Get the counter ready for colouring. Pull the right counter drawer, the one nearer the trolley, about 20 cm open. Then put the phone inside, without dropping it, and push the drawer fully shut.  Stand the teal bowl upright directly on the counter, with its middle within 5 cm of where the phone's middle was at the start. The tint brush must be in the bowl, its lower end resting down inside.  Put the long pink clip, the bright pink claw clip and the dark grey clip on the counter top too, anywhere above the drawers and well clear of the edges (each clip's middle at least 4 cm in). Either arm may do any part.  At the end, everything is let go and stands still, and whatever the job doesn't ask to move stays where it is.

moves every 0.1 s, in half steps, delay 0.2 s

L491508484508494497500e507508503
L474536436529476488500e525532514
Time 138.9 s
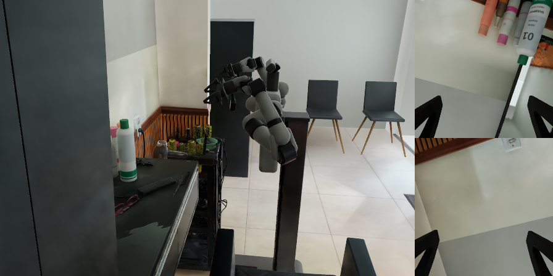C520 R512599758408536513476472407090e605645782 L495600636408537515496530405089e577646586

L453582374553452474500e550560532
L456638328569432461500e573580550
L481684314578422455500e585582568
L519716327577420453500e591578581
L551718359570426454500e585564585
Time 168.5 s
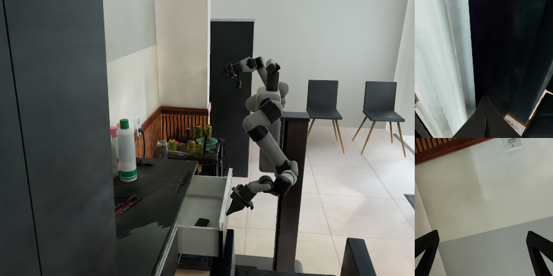C520 R512599758408536513476472407090e605645782 L515702559434574491575565489000e588685629

L425494511
L427494510
L427492510
L427492510
L429494511
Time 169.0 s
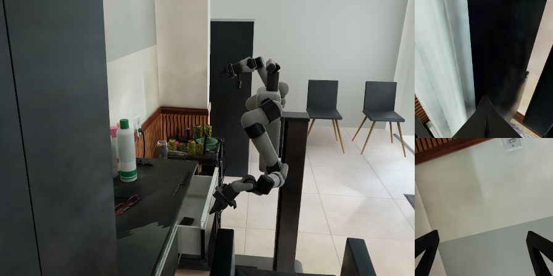C520 R512599758408536513476472407090e605645782 L499702562433574491575566489000e577686629

L432494510e468498494
L438492510e475498492
L456494508
L463490502
L465490501
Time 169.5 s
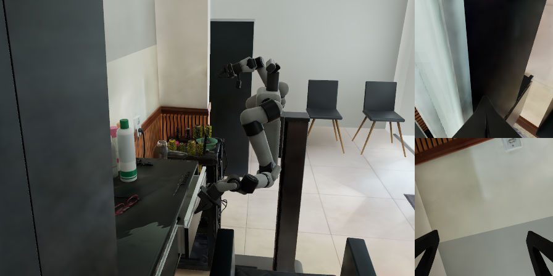C520 R512599758408536513476472407090e605645782 L484703564434574492575566490000e569687629

L466488504
L469486503
L474488501
L476488501
L478488500
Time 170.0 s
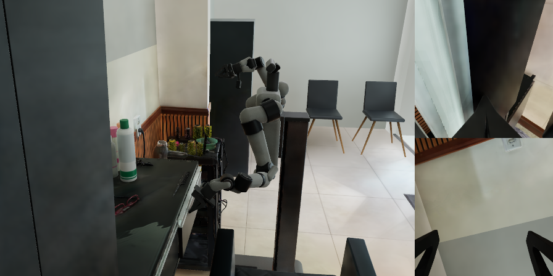C520 R512599758408536513476472407090e605645782 L479702565434575491575565490000e566686629

L480488501
L478488500
L478488500
L480488501
L487488499
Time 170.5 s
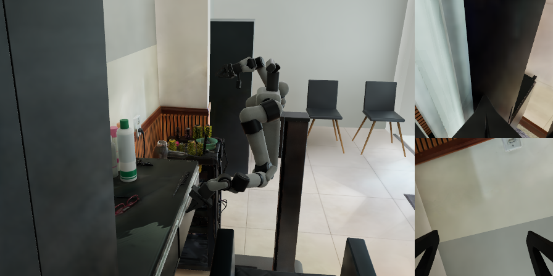C520 R512599758408536513476472407090e605645782 L476702566434575491575565490000e564686629

L490488498
L490488498
L490488498
L490488498
L492490499
L494494500
L494494500
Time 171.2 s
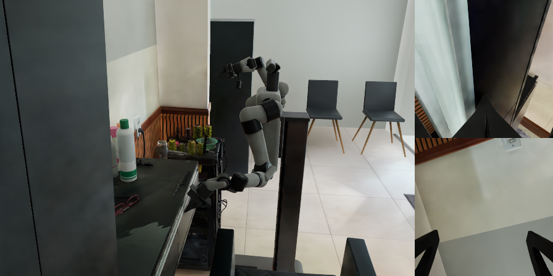C520 R512599758408536513476472407090e605645782 L475702565434574491575566490000e564686628

L494494500
L494492500
L494492500
L494494500
L494494500
L494492500
L494494500
L494494500
L507482498
L520470497
L537448498499500502533
L549436502498500499533
L548426508499500497525
L544420513500500496506e560492468
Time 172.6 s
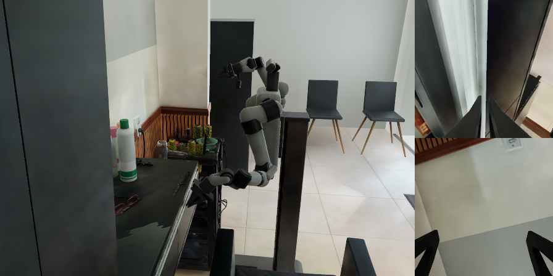C520 R512599758408536513476472407090e605645782 L478693566431572492572568490016e566686627

L539418515e569486456
L542426512497500492500
L533446509498500493500
L525460508e545482468
L516484504e542486476
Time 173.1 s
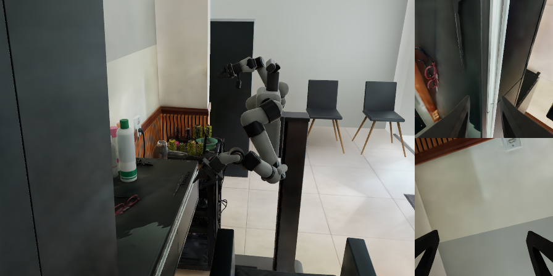C520 R512599758408536513476472407090e605645782 L487672569431572492573568490031e576683621

L511502500
L504506501
L504506501
L504506501
L506506502
L504504501
L502504501
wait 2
R497504507496502499500e500502500
R490514526489506496500e503504499
R477532553478512489500e503508497
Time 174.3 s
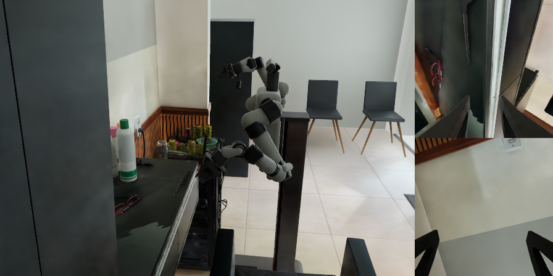C520 R512600758408536512476472407090e605645782 L489668569432573492574567490031e581681617

R469552585468522483500e506514496
R467578607459528478500e509520493
R468608619455532474500e513524490
R474642625452536468500e516528487
R486672619453538462500e517530485
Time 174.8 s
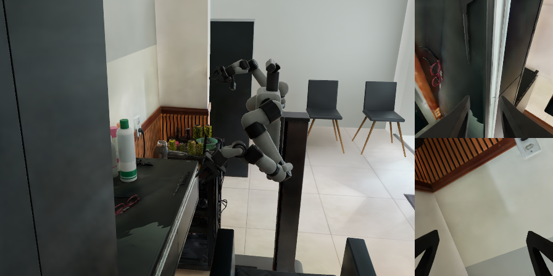C520 R505612775415552514460455420090e605647782 L489668569432573492574567490031e581681617

R503694607454540458500e517530483
R521708590455540456500e520530482
R539712569460538454500e521528480
R555706547464534454500e521526480
R561684526469528460500e518522481
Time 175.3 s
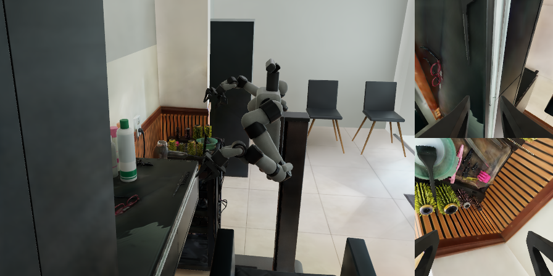C520 R503658800443582509423451460090e609654779 L489668569432573492574567490031e581681617

R561656513475524465500e517518483
R554616504483518472500e514514486
R536568501491510484500e508510490
R516528504496506494500e504504495
R507508505
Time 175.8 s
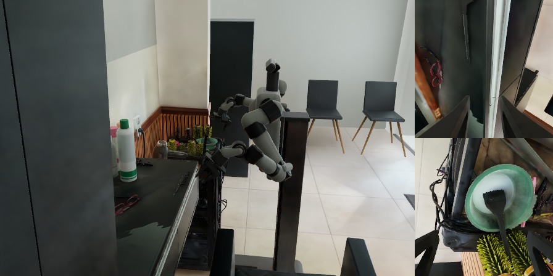C520 R515697804472596498405472485090e613659775 L489668569432573492574567490031e581681617

R503502503
R503502503
R503504503
R504502501
R504502501
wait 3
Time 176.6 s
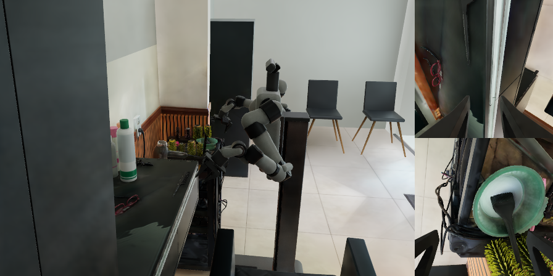C520 R517699805473596497405473488090e613659775 L489668569432573492574567490031e581681617

R499512502501502498460
R499526502501504498460
R498534499500506500460
R497532497499506502474e498524484
R497526497499506502490e495528481
R495520496
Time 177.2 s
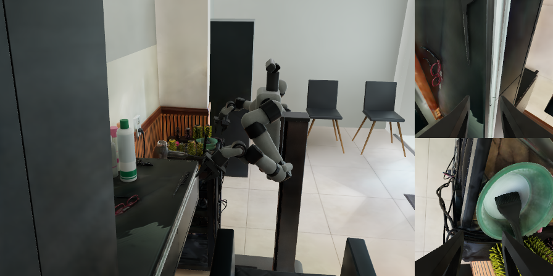C520 R517704806474597498404474492035e613660774 L489668569432573492574567490031e581681617

R492506499
R492506499502500501500
R493510497502502501500
R492510499e494518489
R493510497501502503500e492520486
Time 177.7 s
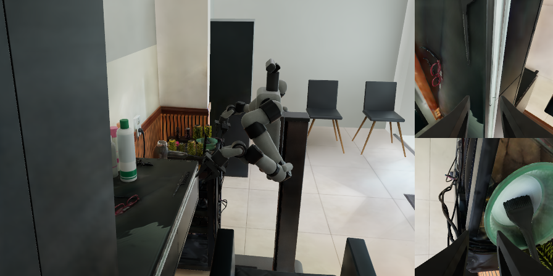C520 R518710806475597499403475495028e613663772 L489668569432573492574567490031e581681617

R493506495
R495500496
R493496495
R494496498
R494496498
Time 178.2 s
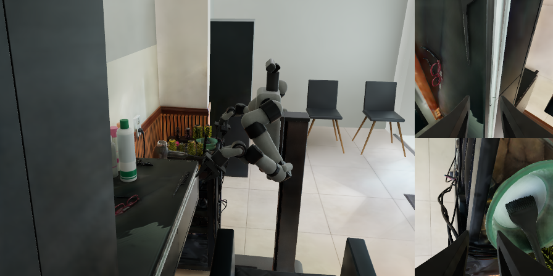C520 R518712806475597500403475498028e613666770 L489668569432573492574567490031e581681617

R494496498
R496498499
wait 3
R491514496
R485524494
R487522495
R490514503
